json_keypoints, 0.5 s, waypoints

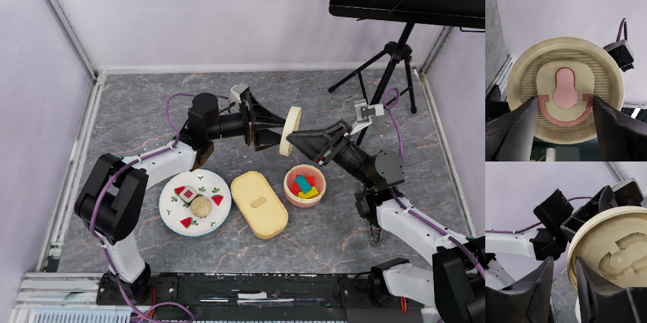R 276 -80 305, 54 78 30, 70 -22 -68, 25. L 324 -58 256, 19 -98 -4, 10 -2 99, 54. Camera -169 7 969, 49 3 -87, 1 -100 -3
{"right": {"points": [211.1, -174.2, 268.0, 260.3, -75.2, 319.7, 291.7, -85.1, 289.4]}, "left": {"points": [300.3, 59.7, 261.1, 327.4, -58.8, 293.0, 319.6, -57.1, 219.2]}}

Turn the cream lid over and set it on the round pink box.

{"right": {"points": [204.7, -225.9, 270.0, 261.4, -128.2, 316.0, 290.9, -141.1, 285.7]}, "left": {"points": [304.5, 75.4, 261.8, 329.7, -44.2, 286.1, 324.7, -39.9, 218.8]}}
